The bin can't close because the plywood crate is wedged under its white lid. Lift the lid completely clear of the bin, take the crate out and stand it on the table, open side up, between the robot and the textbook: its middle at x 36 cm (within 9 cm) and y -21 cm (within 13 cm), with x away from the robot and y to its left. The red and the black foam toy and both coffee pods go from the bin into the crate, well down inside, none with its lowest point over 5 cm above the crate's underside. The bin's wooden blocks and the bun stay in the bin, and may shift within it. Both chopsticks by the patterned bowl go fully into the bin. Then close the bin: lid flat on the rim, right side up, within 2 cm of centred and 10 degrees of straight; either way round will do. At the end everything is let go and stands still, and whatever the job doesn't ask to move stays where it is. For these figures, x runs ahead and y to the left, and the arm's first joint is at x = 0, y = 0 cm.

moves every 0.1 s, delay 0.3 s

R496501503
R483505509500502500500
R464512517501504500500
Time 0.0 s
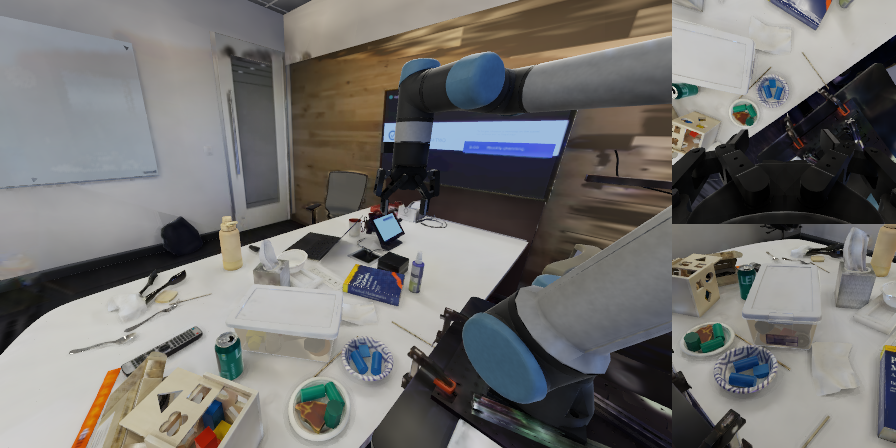C520 R540544388501600496599500510085

R444521523501506499500
R426532523501507499500
R412544518501508499500
R402555507501508500500
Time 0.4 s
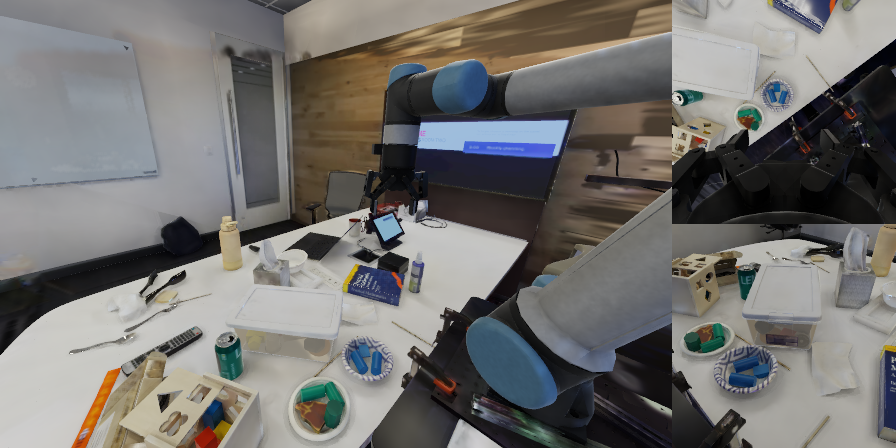C520 R532547392501600497600500507085

R399564495501508500500
R401571482501508500500
R411573472501508500500
R426568466500507500500
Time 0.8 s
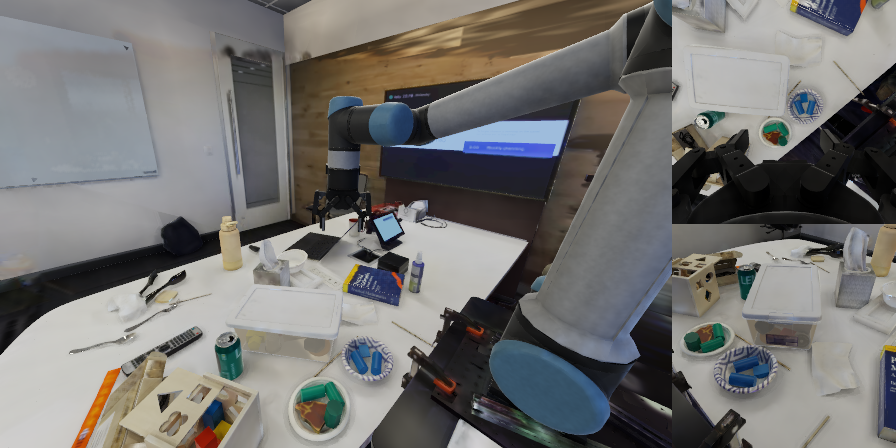C520 R499563399501600499600499497085

R445555468500505500500
R466536477
R486517489
R497505497
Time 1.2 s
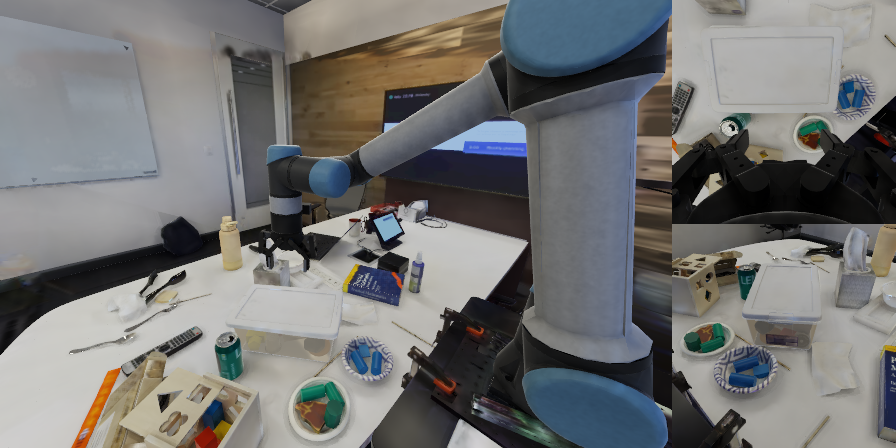C520 R468588390500600500599500488085

R501502499
R501502499
R501502499
R501502499
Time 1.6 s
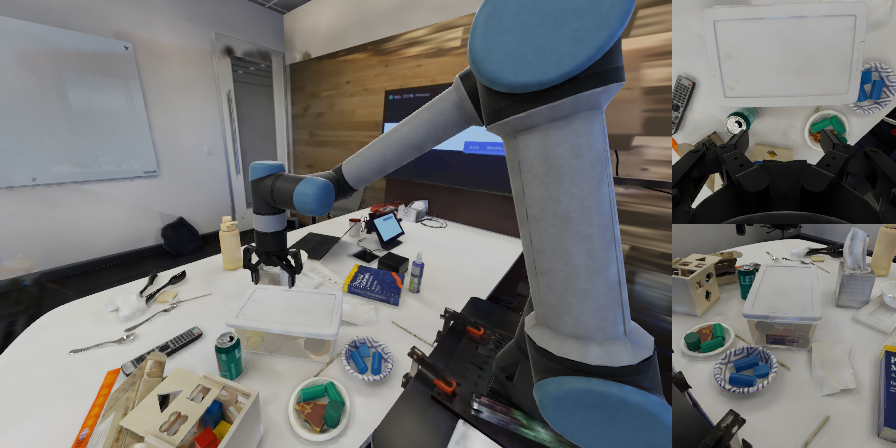C520 R462594386500600500599500486085

R501502499
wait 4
R499512499
R496541498
R494576495
R497596491
R502592488
R505565489
R503531494
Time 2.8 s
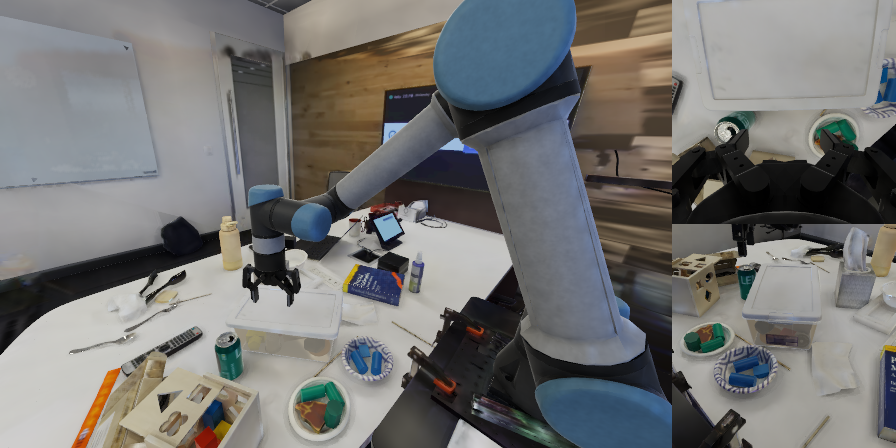C520 R460612385500600500599500486085

R501507498
hold
hold
hold
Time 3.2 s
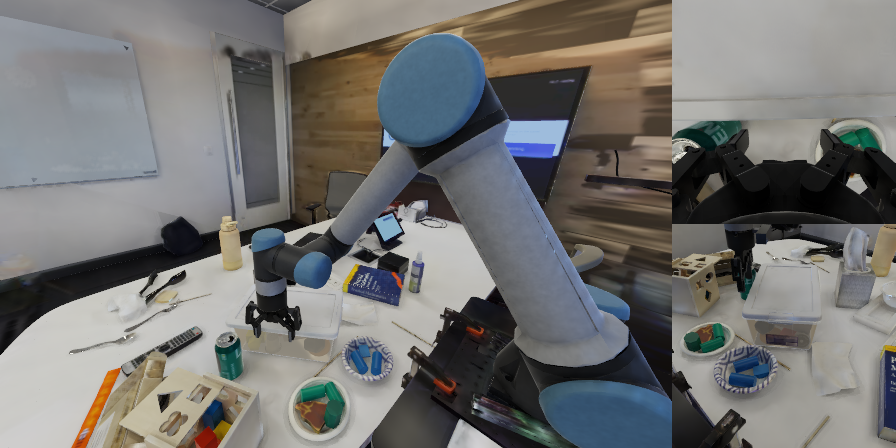C520 R461633381500600500599500486085

R501499506
R501499511
R502499514
R501498513
R501498513
R501497514
R501496513
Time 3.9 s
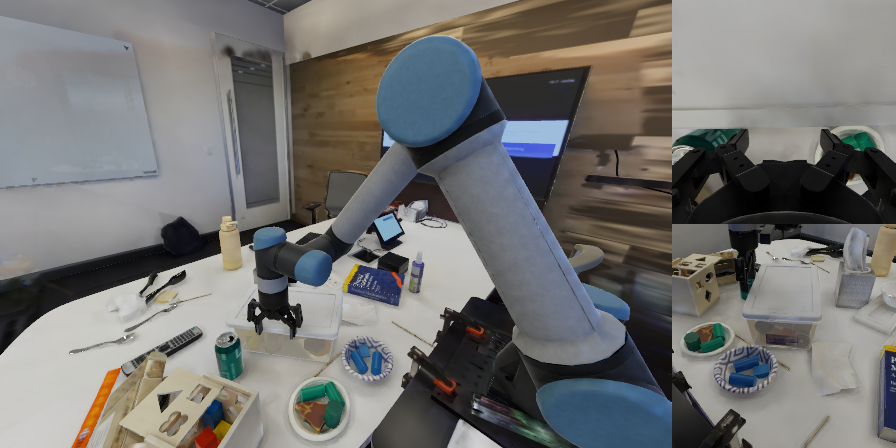C520 R462633384500600500599500487085

R501495512
R500490508
R499485505
R498482502
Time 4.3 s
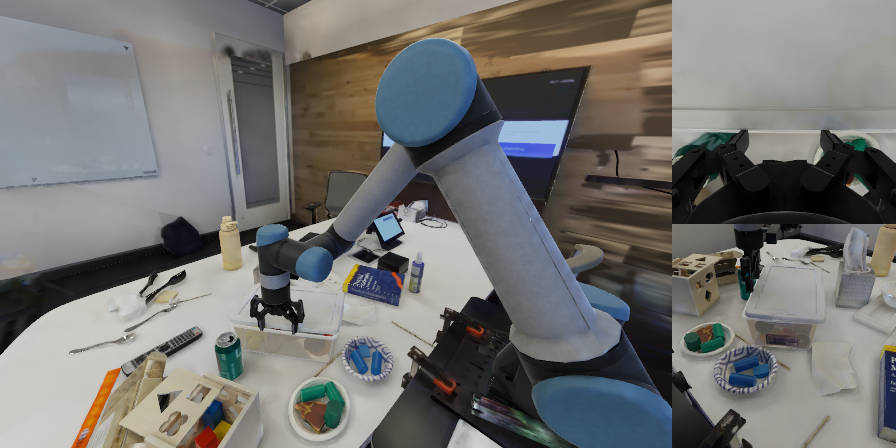C520 R463632388501600499599499487085

R498481502
R498481501
R498481501
R497481500
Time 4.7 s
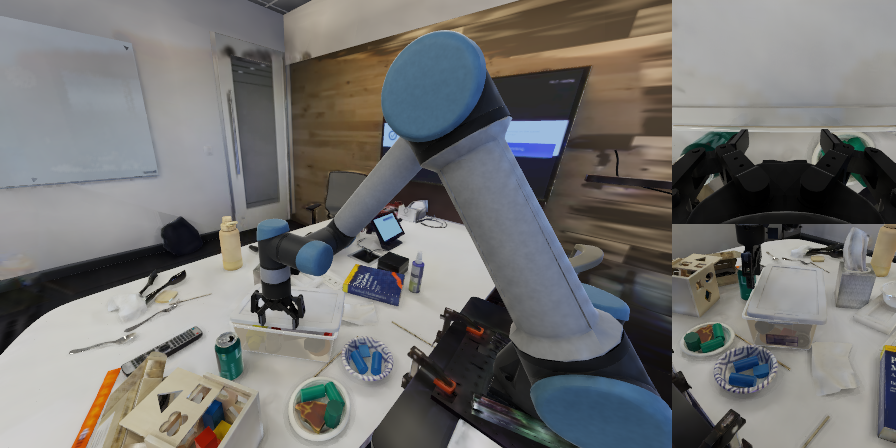C520 R463629388501600499599499486085

R497481500
R497486500
R498492501
R498495502
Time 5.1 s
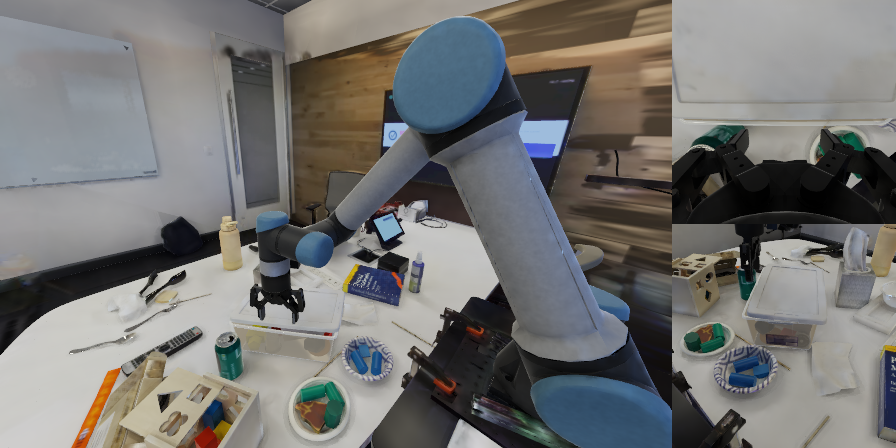C520 R463623388501600499599499486085

R498495502
R498496502
R498496502
R499497501
R499498501
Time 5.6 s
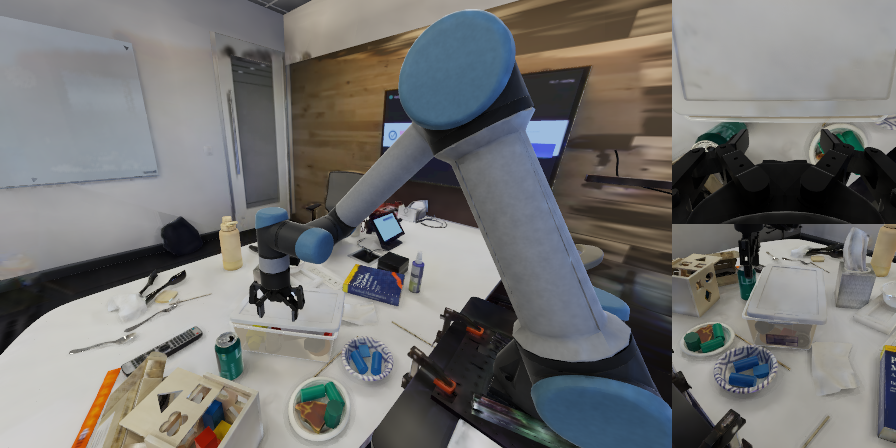C520 R463621388501600499599499486085

hold
hold
hold
hold
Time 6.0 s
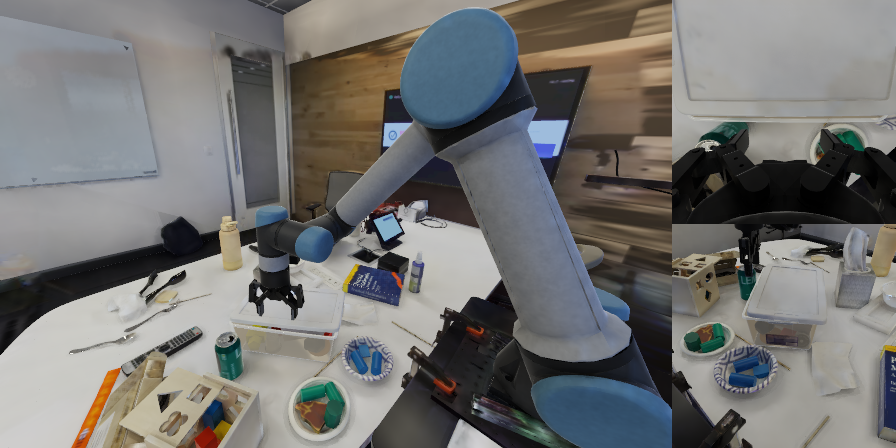C520 R462621388500600500599500486085

R500500501
R500500503498502499500
R499501506496503498500
R498502509493505496500
R498502511491506495500
R498501514489508493500
R499500516488510493500
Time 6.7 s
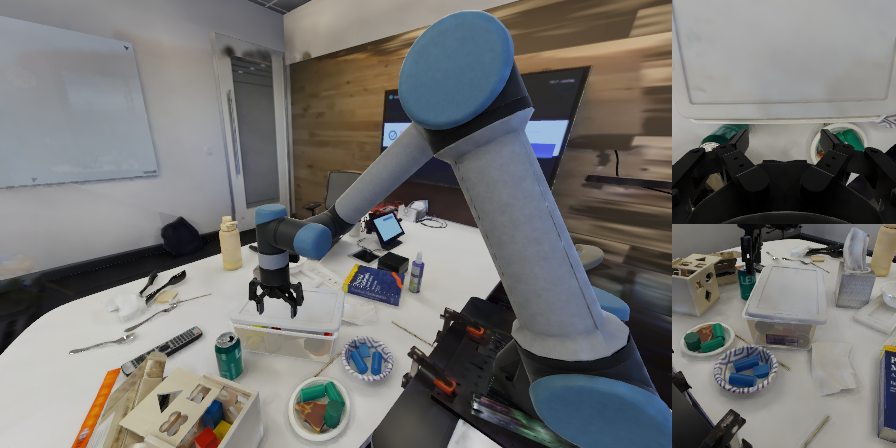C520 R462620390502600496599497484085

R500499517486511492500
R501496518485513491500
R501493520484514490500
R502490521483515490500
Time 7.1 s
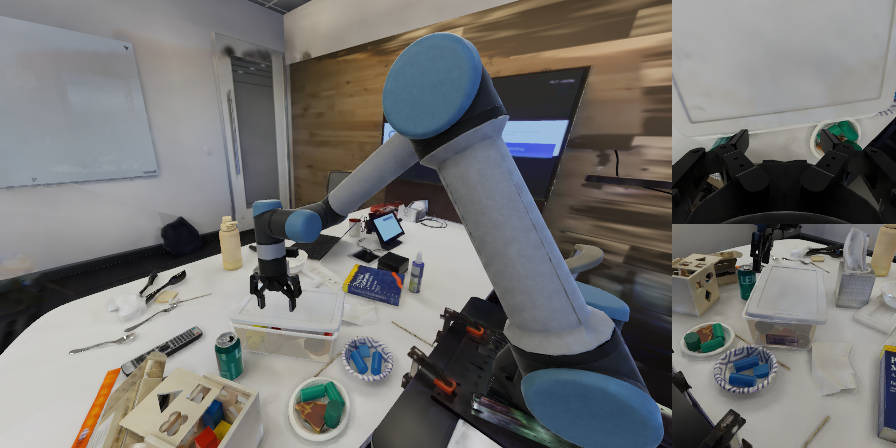C520 R461619395508598483596487475085

R503486521482515490500
R504482521481516490500
R505478521481517489500
R505476522481518489500
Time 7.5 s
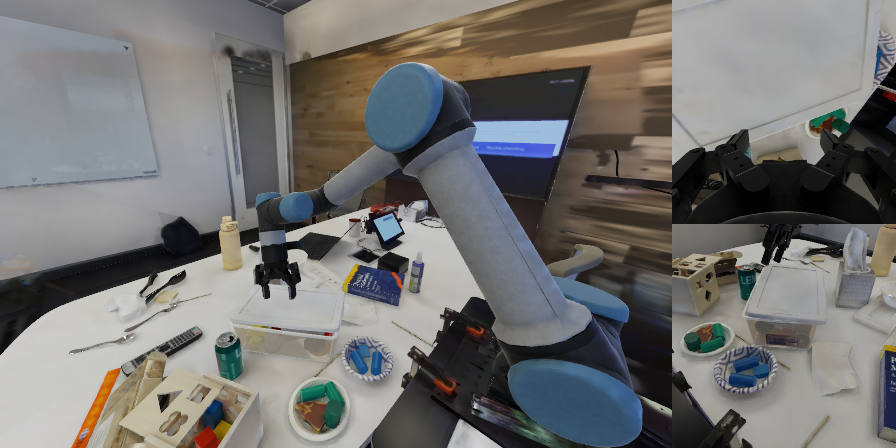C520 R462615402515591461588470463085

R505473522482517489500
R506471522482517490500
R506469521483517490500
R506469521483517490500
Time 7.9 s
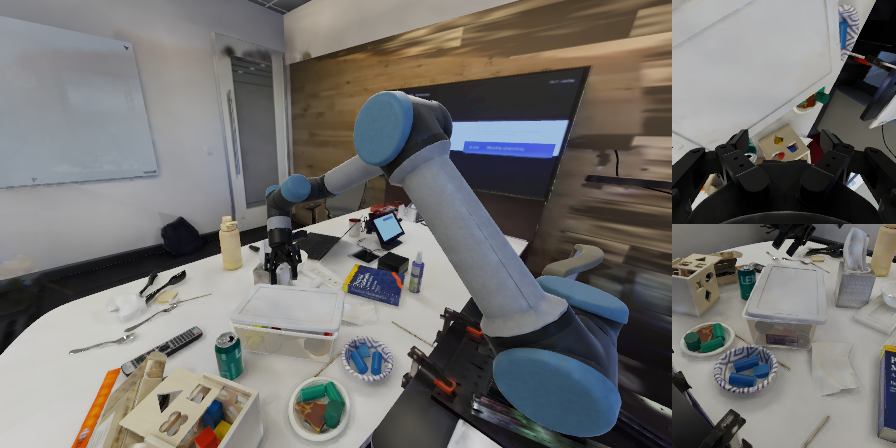C520 R463604411515575435572447455085

R506470520484516490500
R506471519485515491500
R505473518486513492500
R504475517488512493500
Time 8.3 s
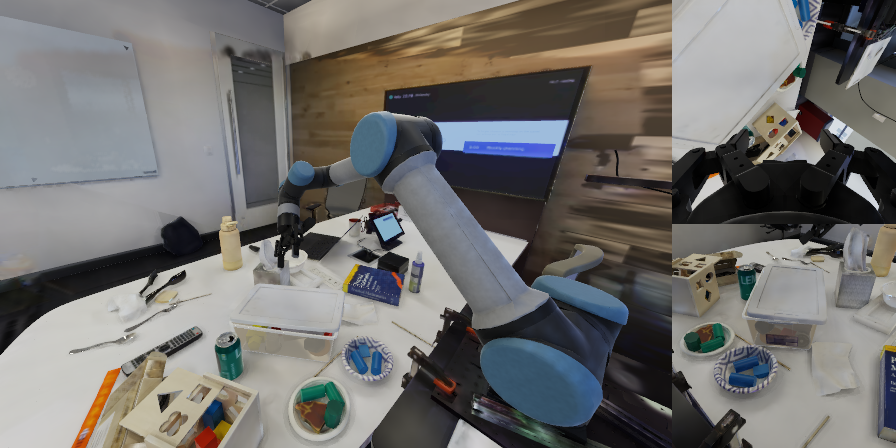C520 R465593417508560420557432455085

R504480515489510493500
R504484512491508494500
R503489509493506496500
R501494506496504498500
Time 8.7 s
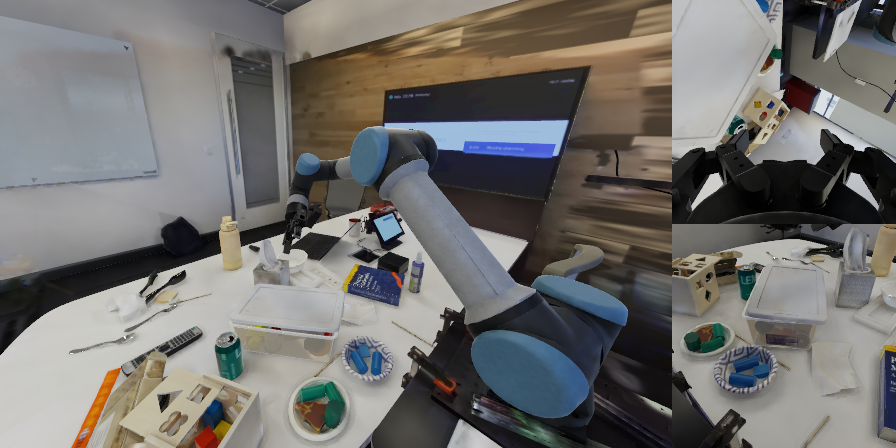C520 R467582423500546411543420459085

R500500503498502499500
R500503501
R500504500
R500504500
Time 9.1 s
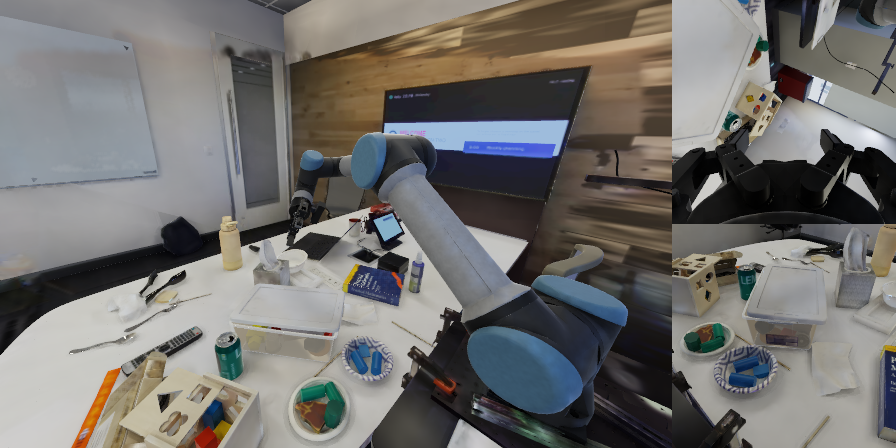C520 R468577426496539408537415462085

R500502501
hold
hold
R500508504498502498500
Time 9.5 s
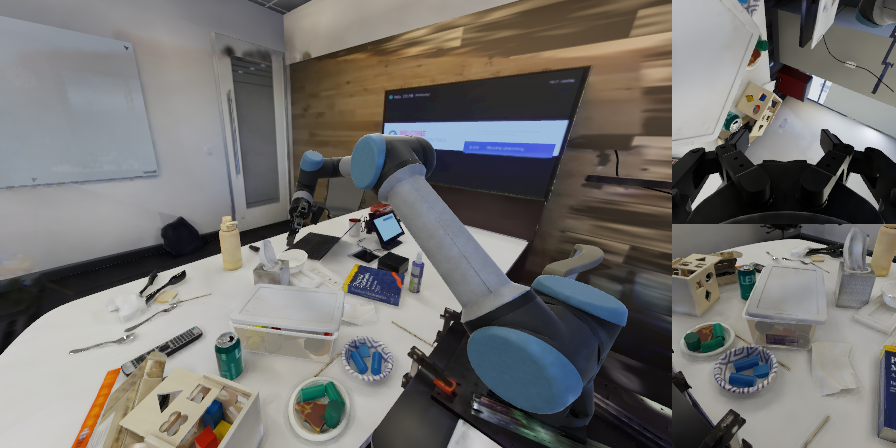C520 R468577426496539408537415462085

R500526515493507495500
R501551528487513492500
R504574539481518489500
R508589542478521486500
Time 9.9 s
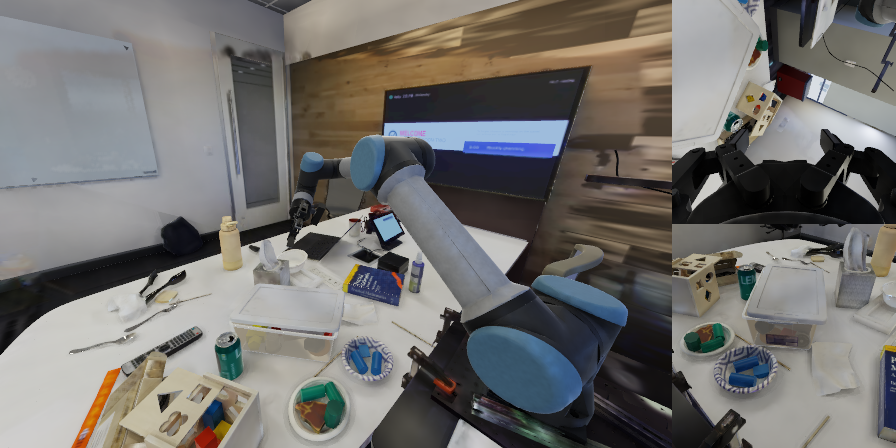C520 R468579427494537407535414463085

R512595541476522485500
R515590533478521486500
R515576524481517489500
R511549514488511492500
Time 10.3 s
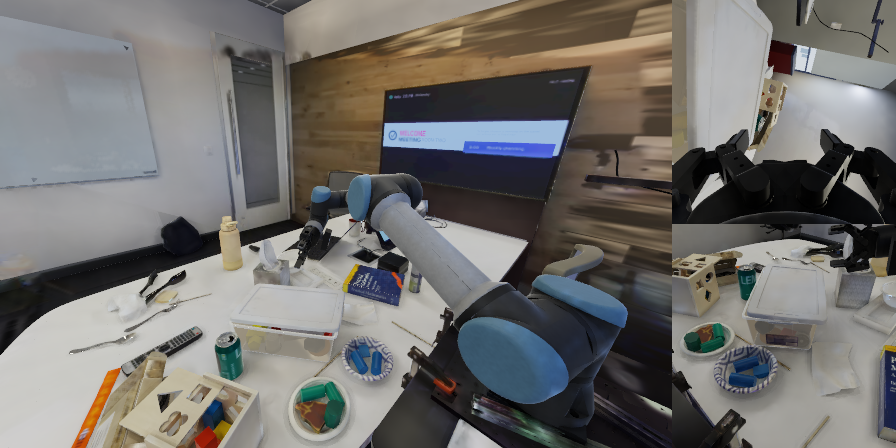C520 R470606441477516404515403480085

R505522506494504497500
R501504502
hold
hold
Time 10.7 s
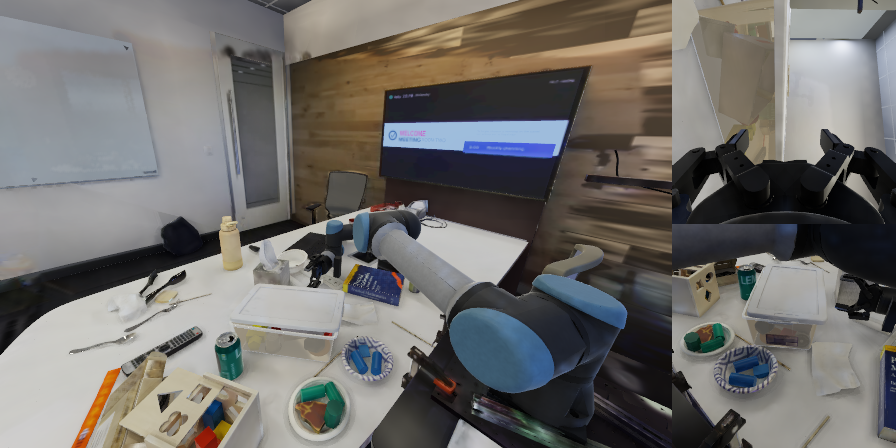C520 R475631449459500409500400500085

hold
hold
R496500492
R490500477
